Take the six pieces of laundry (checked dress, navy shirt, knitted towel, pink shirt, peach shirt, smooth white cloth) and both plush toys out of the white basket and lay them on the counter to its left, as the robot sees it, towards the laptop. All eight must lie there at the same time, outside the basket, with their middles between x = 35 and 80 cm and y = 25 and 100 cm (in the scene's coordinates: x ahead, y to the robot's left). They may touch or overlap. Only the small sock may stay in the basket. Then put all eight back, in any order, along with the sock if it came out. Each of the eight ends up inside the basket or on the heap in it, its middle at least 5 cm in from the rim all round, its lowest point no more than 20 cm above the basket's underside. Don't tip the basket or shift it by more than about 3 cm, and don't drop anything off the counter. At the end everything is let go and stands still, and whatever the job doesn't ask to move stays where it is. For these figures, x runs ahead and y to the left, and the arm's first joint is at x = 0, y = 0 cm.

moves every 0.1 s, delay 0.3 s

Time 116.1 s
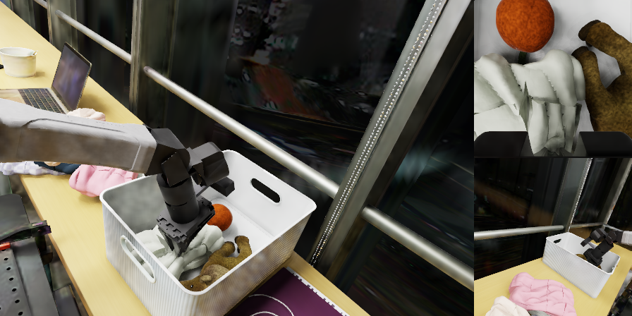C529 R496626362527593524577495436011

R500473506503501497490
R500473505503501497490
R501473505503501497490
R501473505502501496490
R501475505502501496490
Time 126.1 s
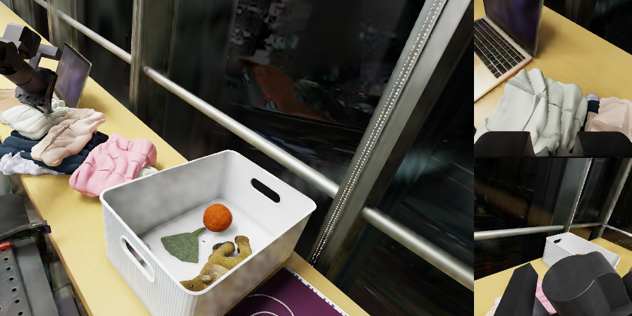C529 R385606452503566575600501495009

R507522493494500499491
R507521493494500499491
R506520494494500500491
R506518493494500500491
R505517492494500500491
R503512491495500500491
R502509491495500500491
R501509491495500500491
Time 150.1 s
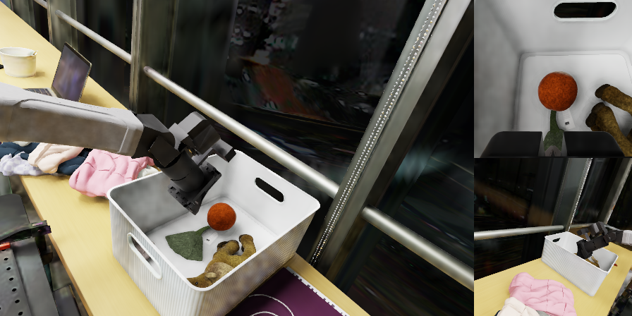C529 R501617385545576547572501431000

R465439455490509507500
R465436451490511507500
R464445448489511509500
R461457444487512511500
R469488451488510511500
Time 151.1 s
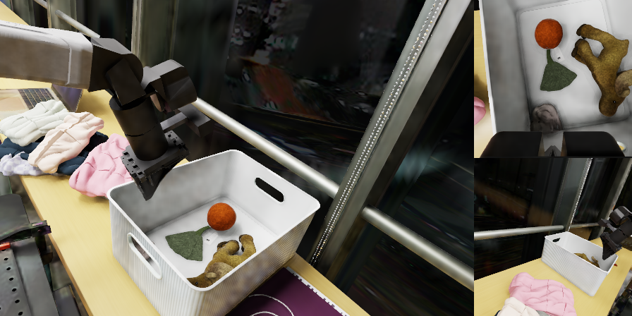C529 R475598361527593526562504421000

R504500492501502492500
R498496488500502494500
R493496485499502496500
R490497484498502497500
R492499486497502498500
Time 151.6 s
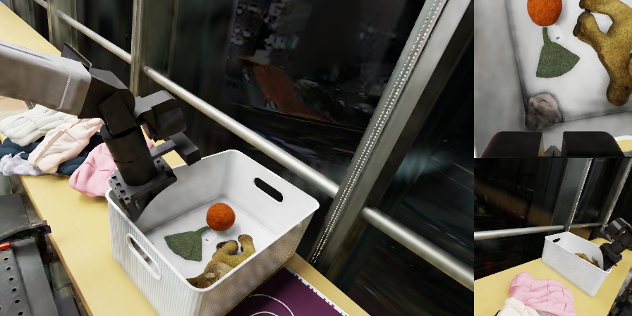C529 R473606358528593526561504421000

R492500487497502498500
R493501488497502498500
R491501487497501499500
R491501487496501500500
R491502487496501500500
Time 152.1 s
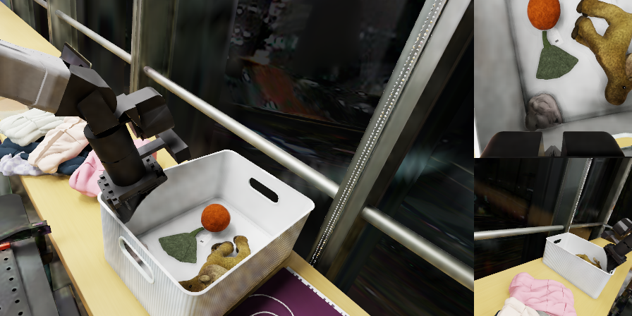C529 R470604356530591527561503421000

R489502487496501500500
R488503486496501500500
R490503487495501501500
R493504488495501501500
R495504489495501501500
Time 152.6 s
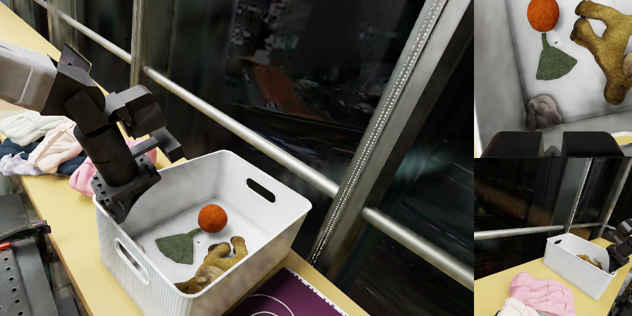C529 R468604355531591528561503421000

R495504489495501501500
R494504489495501501500
R494504489495501501500
R495504489495501501500
R495504491496501501500
R496505492497501502500
R496504494497501502500
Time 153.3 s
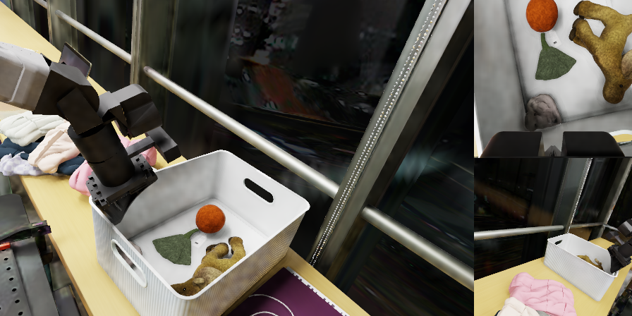C529 R467604353532591527561502421000

R496505496498500502500
R496504497
R496504497
R496504497
R496504498
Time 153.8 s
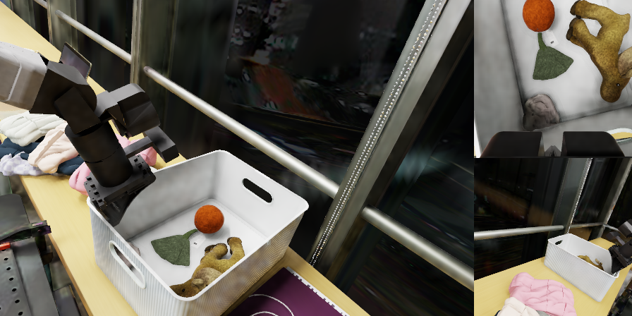C529 R467603353533591525560500420000

R497504498
R497504498
R497504498
R497503499
R498503499
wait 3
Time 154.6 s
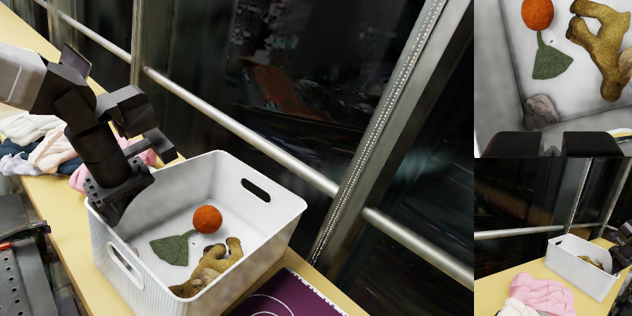C529 R466604352532592524560500420000

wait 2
R506498504
R512495508
R512479508
R513465509
R520446511504501495517
R529432515508502490517
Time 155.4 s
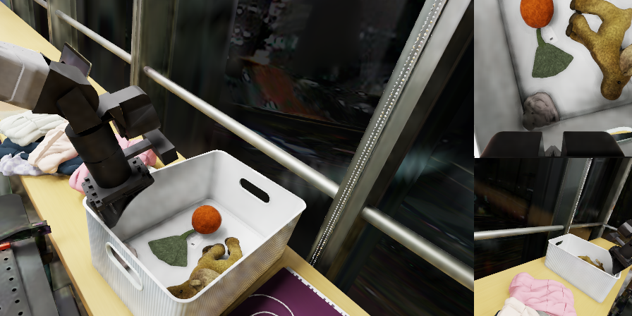C529 R465604351528594521560500420000

R543432520511502485540
R549440520513503483528
R548453518512503484537
R545461516511503485518
R539467516510502486517
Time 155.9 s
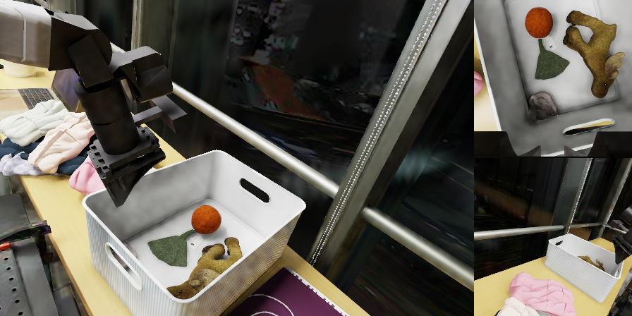C529 R470585353531592523560500420048

R535469517510501486506
R530473515509501487505
R527476514509501488500
R526478514508501488500
R527479514509501488500
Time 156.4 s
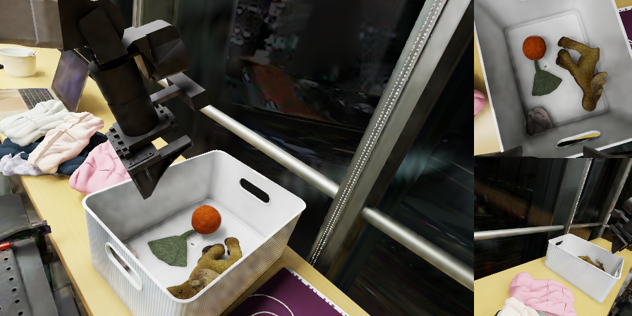C529 R476579354535590525558500418075

R527478514509501488500
R528478515509501488500
R526479514509501488500
R521483513507500490500
R517488512506500492500
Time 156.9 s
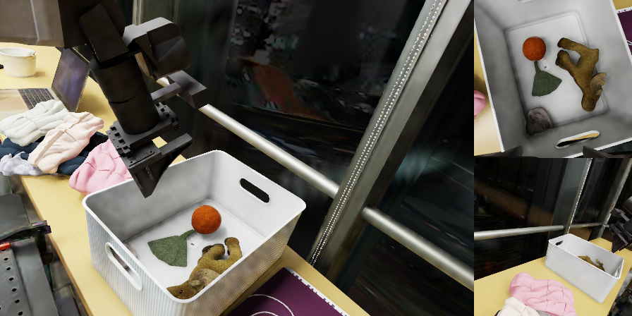C529 R477578355536590526557500418074

R514490511505500493500
R511494509504500494500
R507498506502500497500
R503500503
hold
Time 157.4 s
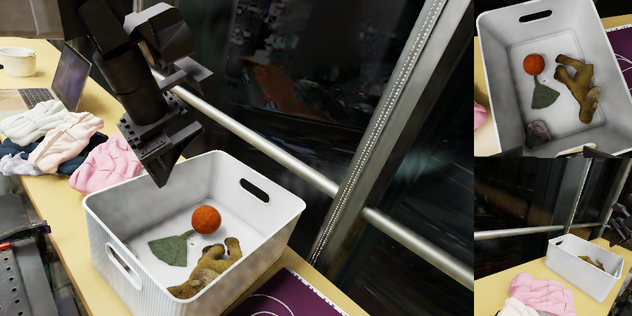C529 R482574357543585530557500418074

hold
hold
R504513508501497498500
R510524515503494496500
R509526515502494497500
R509527518503492496500
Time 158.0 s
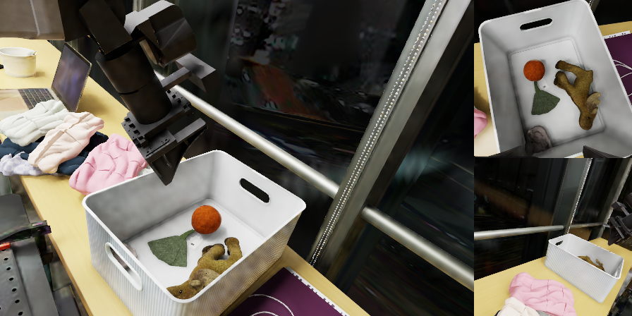C529 R483574358545584531557500418074

R513524525506490493500
R515532527506488493500
R514536528506487494500
R516537531506487493500
R515539531506487493500
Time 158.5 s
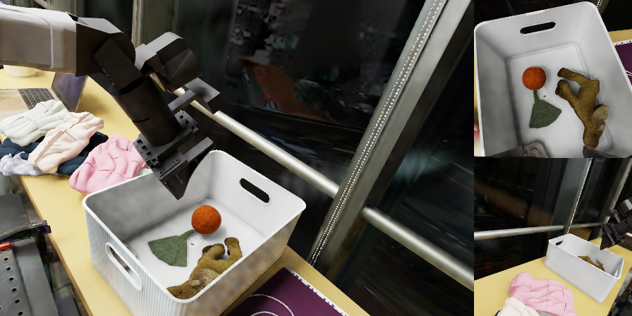C529 R489586363547580536561500421074

R513541532506487494500
R512540532506486494500
R511539532506486494500
R510539531506486494500
R509539531506487495500
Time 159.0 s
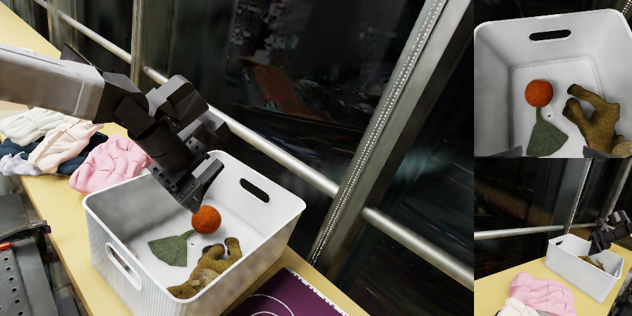C529 R497600372549574547569501428074

R508539529506487495500
R508539529504489496500
R510536530504490496500
R508521527503492496500
R508513526503493496500
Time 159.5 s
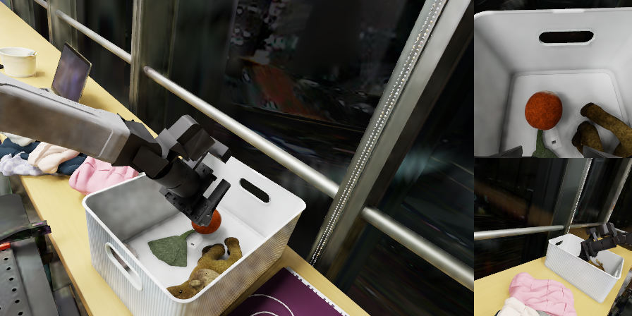C529 R502617381546568557577501436074

R508509525503494497500
R510512526503494497500
R507521523501495498500
R502526519499495500500
R500530514498496501500
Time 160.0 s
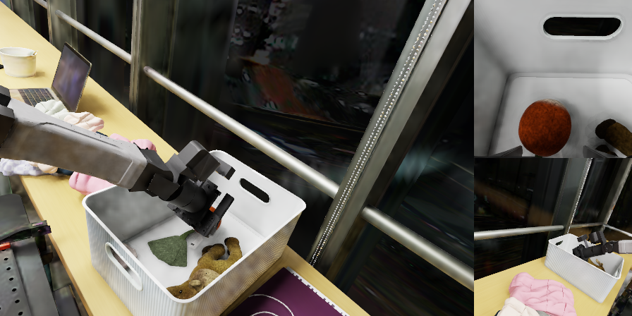C529 R508626389546564561580501440074

R497524506497497502500
R494515502497498503500
R493506500497498503460
R494501500497498502460
R493503499497498502460
